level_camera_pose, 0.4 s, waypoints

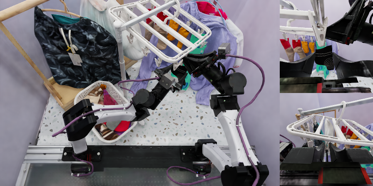R 182 523 456, -69 -32 65, 65 13 75, 16. L 167 594 442, 60 -45 66, 76 4 -65, 65. Camera 957, 1 87 49, 100 -1 0
R545631364431468565565513575016 L542648361560455566576504435065

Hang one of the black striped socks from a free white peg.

R545631364431468565565513575000 L542644361558450564575504434054
